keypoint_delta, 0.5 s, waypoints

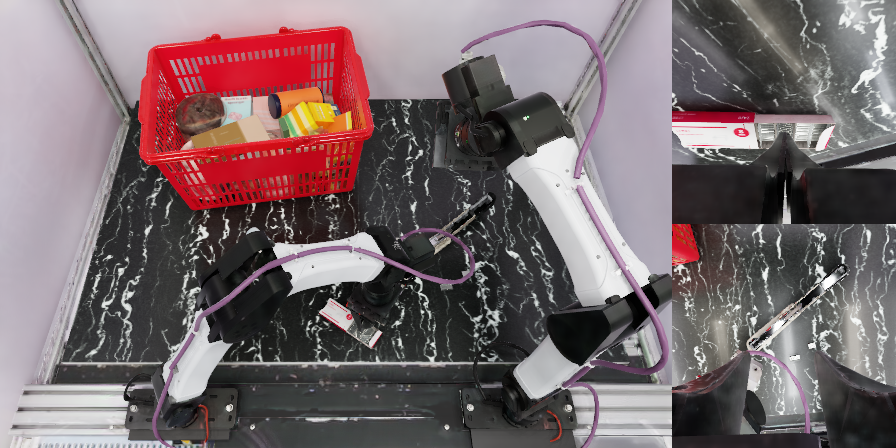R 196 647 509, 5 78 63, 100 0 -7, 55. L 43 936 327, -2 100 -1, 82 1 -57, 0. Camera 957, -1 86 51, 100 1 0

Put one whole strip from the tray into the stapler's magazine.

R500500500495500500504500500 L500508500495501498495501498
